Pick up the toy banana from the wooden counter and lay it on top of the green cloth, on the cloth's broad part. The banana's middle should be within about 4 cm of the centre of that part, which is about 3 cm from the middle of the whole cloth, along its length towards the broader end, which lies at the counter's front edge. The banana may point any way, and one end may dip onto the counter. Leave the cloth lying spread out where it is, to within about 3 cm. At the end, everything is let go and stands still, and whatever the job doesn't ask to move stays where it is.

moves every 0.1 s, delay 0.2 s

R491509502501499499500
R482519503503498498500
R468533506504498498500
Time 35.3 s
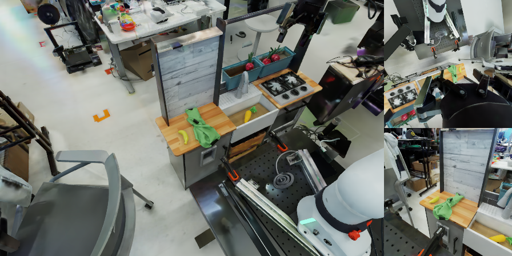C553 R578597400479593471406472478085e610523303

R458544508505497497500
R449554509504498496495
R444559510504498496495
R441563511504499497494
R440564512504499498500
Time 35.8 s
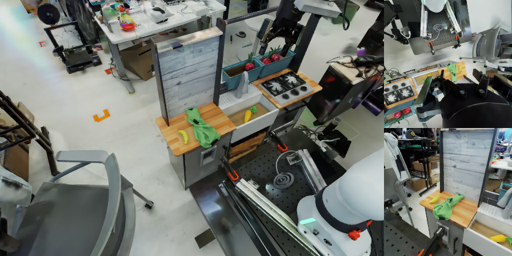C553 R564613403484596476407477472080e606523307

R441564512504499498500
R443564513504499498500
R443565513504499498500
R444566513504500498500
R445568514504500498495
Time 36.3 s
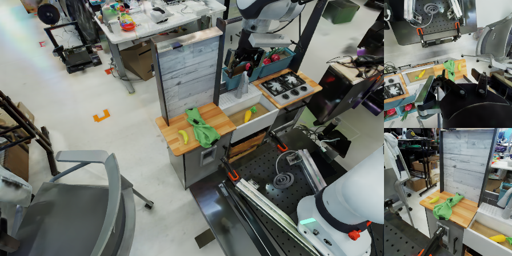C553 R542637406488598481408482466078e596527318

R445568515504499498495
R445569516504499498495
R445570517504499498500
R447573518504499497500
R449575518505499497500
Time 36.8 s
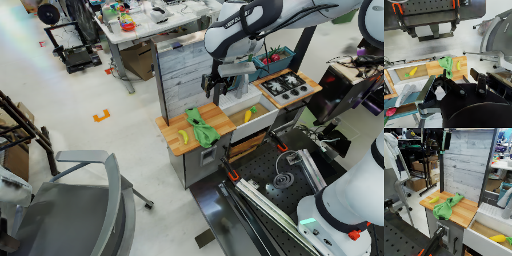C553 R523663409492599487408487462071e582536331

R451577519505499497500
R452578519505498497500
R455579519505498497494
R456581519506498497494
R460578518506498497494
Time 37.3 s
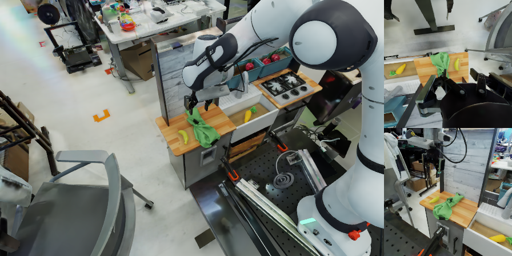C553 R507692411495600492409492459070e566553343

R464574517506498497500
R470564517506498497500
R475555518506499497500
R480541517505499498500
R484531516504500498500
